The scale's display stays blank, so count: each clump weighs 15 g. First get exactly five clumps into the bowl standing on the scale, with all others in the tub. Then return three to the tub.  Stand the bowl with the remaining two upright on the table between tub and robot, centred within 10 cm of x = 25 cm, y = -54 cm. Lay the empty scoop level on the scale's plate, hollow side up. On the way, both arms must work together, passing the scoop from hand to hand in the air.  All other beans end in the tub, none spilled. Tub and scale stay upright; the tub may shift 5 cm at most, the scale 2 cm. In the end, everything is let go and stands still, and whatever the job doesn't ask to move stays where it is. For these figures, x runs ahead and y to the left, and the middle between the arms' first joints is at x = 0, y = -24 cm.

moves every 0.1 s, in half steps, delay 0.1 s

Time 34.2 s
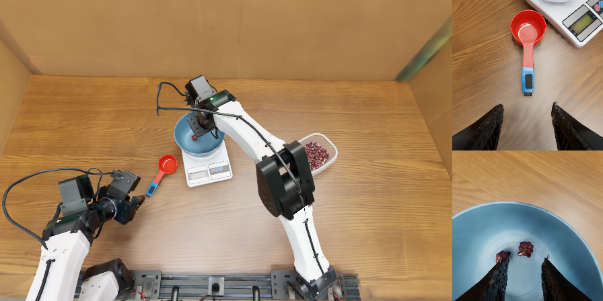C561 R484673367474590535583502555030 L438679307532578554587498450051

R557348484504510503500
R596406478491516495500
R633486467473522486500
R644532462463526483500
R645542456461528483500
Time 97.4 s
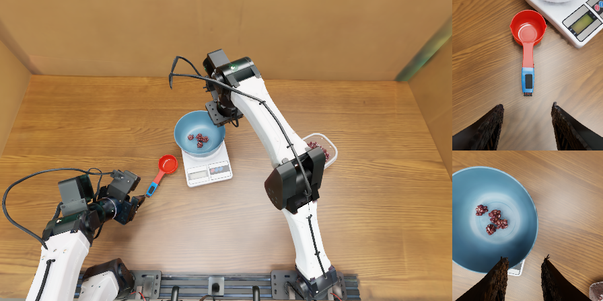C561 R499658358487597519588503547030 L438679307532578554587498450050

R437572448487480491500
R457566467490486494500
R471560476490490494500
R493546490493496495500
R508536503493500495500
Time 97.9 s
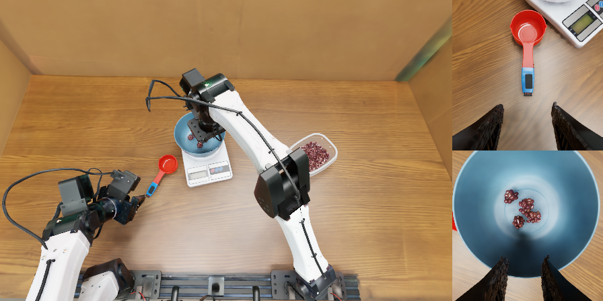C561 R489666351488598513583503556030 L438679307532578554587498450050

R512532501493500495500
R505526497494498496500
R504526498494498496500
R504526498494498496500
R504526498496498495500
R504526498496498495500
R505526497496498495500
R504524498496498495500
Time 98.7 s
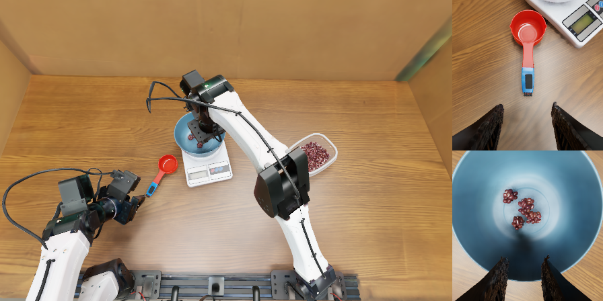C561 R489667351488598513583503556030 L438679307532578554587498450050

R504522498496498495500
R504520498496498495500
R502520499496498495500
R502520499496498495500
R502520499
R502520499
R502520499
R502520499
R502520499
R502520499
R502518499
R502514499
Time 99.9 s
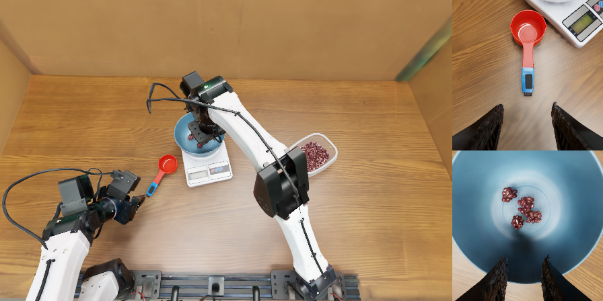C561 R489669350489599511583503556030 L438679307532578554587498450050

R501504502
hold
hold
hold
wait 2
R499498503
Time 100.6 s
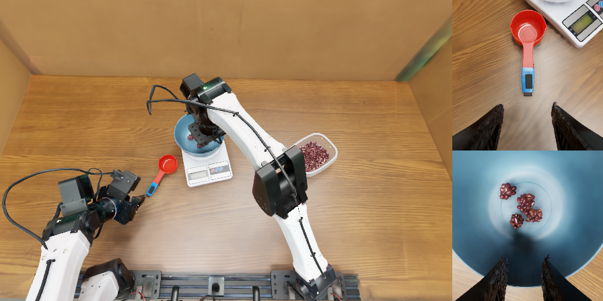C561 R490670350490599510583503556030 L438679307532578554587498450050

R476504505506490504500
R452512507512480507500
R432528524523466511500
R423546524527458509500
R431556518527456505500
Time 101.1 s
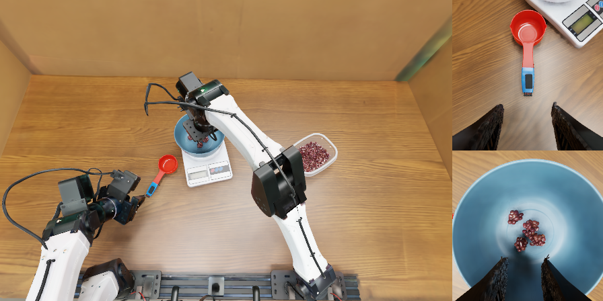C561 R482671357482596521577500564030 L438679307532578554587498450050

R441558515526458503500
R470560508515470499500
R496560502507482497500
R509556496501492497500
R512552492
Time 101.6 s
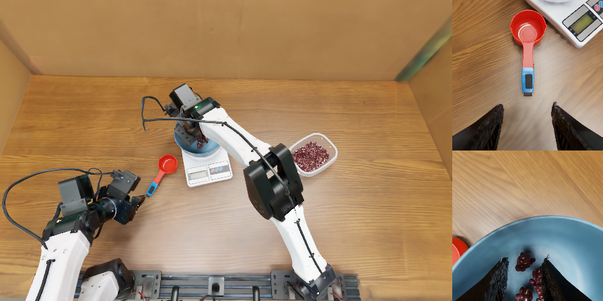C561 R473680362472590533563492577030 L438679307532578554587498450050

R511534490
R508520494
R506516495497500499495
R505516493497500499495
R505516493497500499494
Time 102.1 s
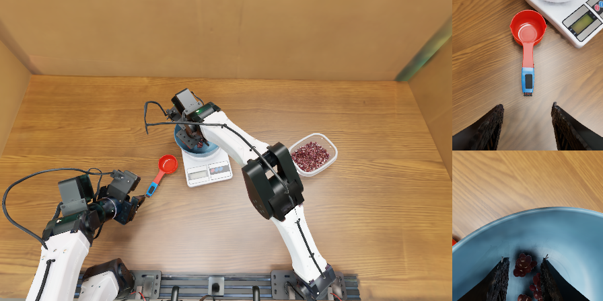C561 R473683362472590532562491578027 L438679307532578554587498450050

R505516493497500499494
R505516493497500499494
R505516491497500499494
R506516490497500499494
R506516490497500499494
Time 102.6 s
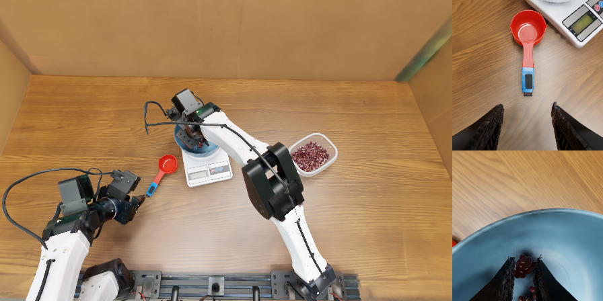C561 R473683362472590533562491578016 L438679307532578554587498450050

R506514490495500498495
R508514489495500498495
R506514490495500498495
R503476496497500499507
R499440503500500500500
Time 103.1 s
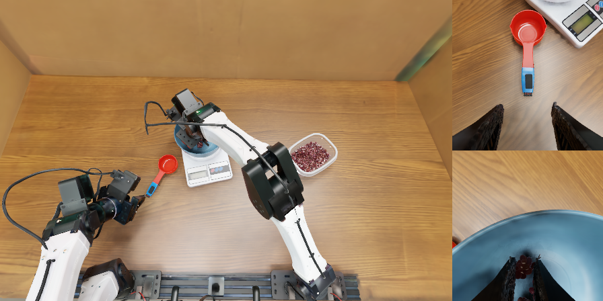C561 R474683362473591532562491578015 L438679307532578554587498450050

R493404508
R490384512508502507500
R511388504504504505500
R530396499501506502500
R550424498495510498500
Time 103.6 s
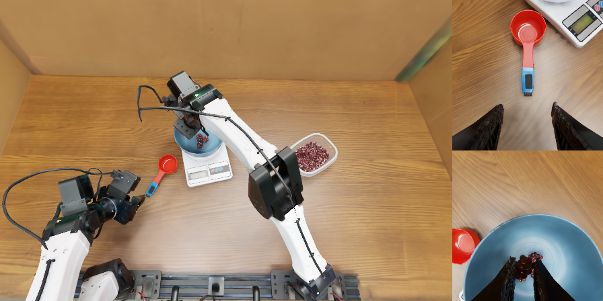C561 R475667361475592530562492578015 L438679307532578554587498450050

R559446503494512496500
R549470501494510496500
R536484500495508498500
R519504498495504498500
R508520494495502498500
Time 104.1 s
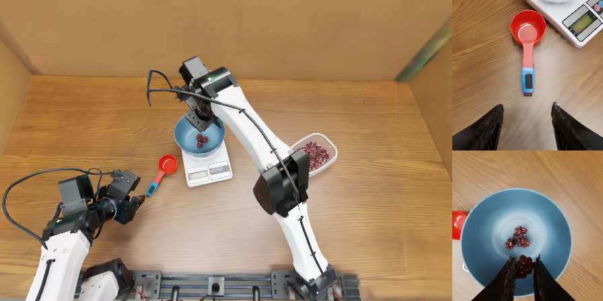C561 R486659360481595526567493574015 L438679307532578554587498450050

R504518494
R504518494
R502508495
R502508495
R502508495
R502506495
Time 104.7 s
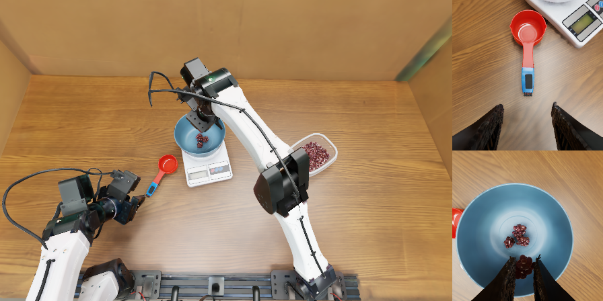C561 R486661360481595525567494574015 L438679307532578554587498450050

R501504497
R501504497
R501504497
R501504497
R501504497
R501504497
R501504497
R501504497
R501504497
R501504497
R501504497
R501504497
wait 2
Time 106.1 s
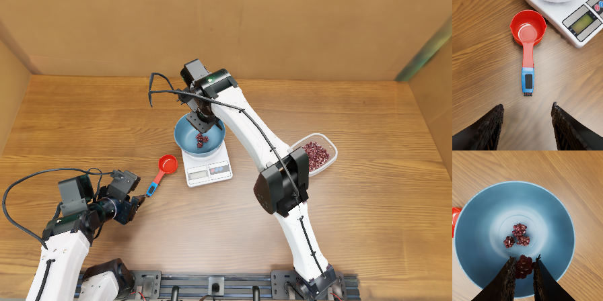C561 R486662360482595524567494574015 L438679307532578554587498450050

R499494498
R500494500
R500494500
R500492500
R500492500
R524460490501506502500
R547430482502510504500
R580434477493520499500
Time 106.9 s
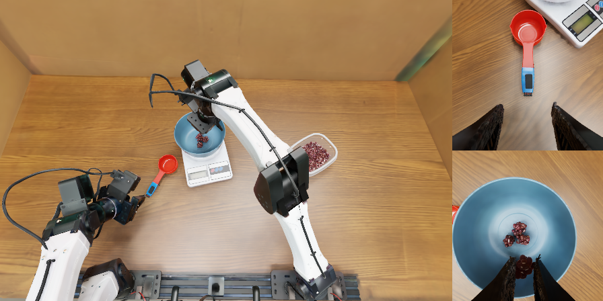C561 R488663359483596522567495574015 L438679307532578554587498450050

R600440478489528496500
R610460480485534496500
R613480481481536494500
R613488476479538494500
R610486475482538495500
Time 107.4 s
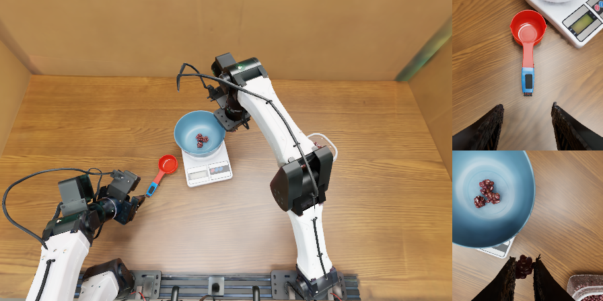C561 R511660355493599510580499559015 L438679307532578554587498450050

R610482475485540496500
R610478475487542495500
R612478479492544497500
R612482484496544500500
R613484481496546500500
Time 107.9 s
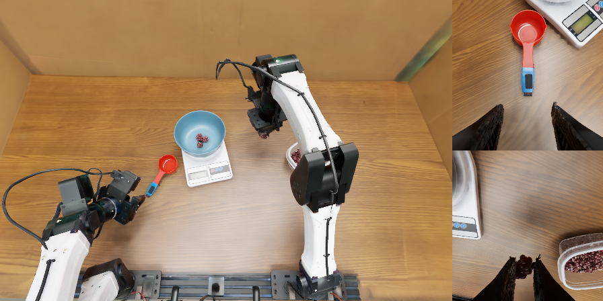C561 R535662351499600497594502534015 L438679307532578554587498450050

R612484479497546499500
R609516478488546499500
R607546477479544499500
R594536483491538500500
R581524488504534498500
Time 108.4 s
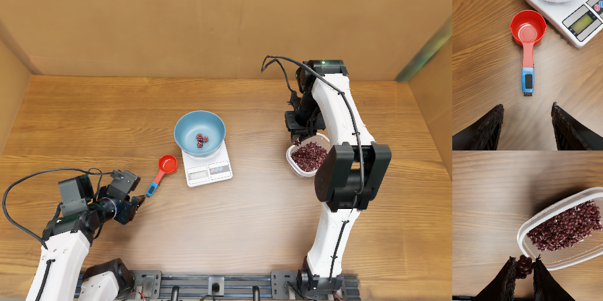C561 R561666347498599489600502503015 L438679307532578554587498450050

R553560485497524499500
R534584483491516500500
R518568487492510502500
R513550489494506501500
R505530493496504500516
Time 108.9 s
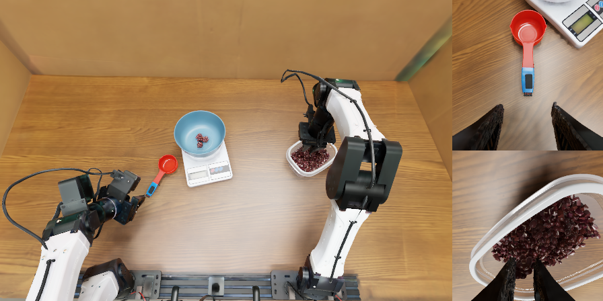C561 R572680345496599487599502488015 L438679307532578554587498450050

R502518495496502500516
R498512496496502500509
R498510496
R498510496
R498510496
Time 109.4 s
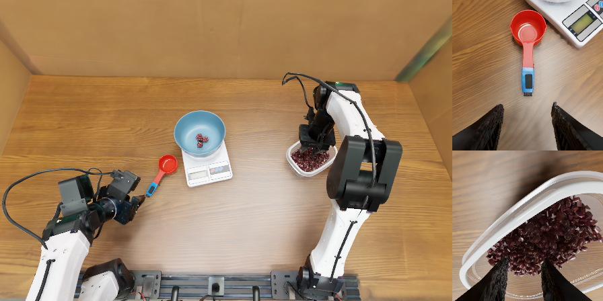C561 R572682345496599487599502487030 L438679307532578554587498450050

R500474504
R500438513498500501500
R467410532509490500500
R431398547518480500500
R387424557522468500500
R355450572527460500500
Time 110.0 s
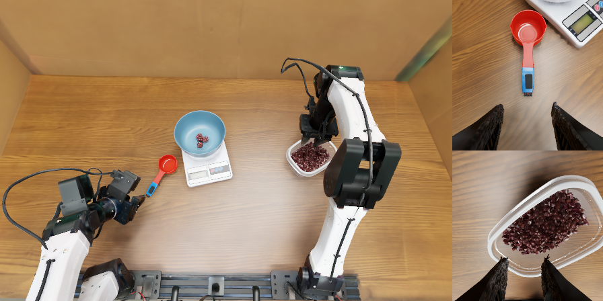C561 R567669348497599488600502492030 L438679307532578554587498450050

R345474571528460502500
R351482563526464503500
R357478563531466505500
R358474564535468508500
R353474549533468508500
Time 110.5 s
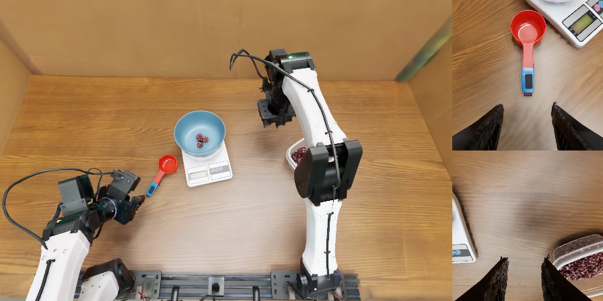C561 R537663361496600507598502520030 L438679307532578554587498450050

R347476537531468509500
R344484495517466507500
R348490461506464504500
R368512429494466496500
R386532411485468492500
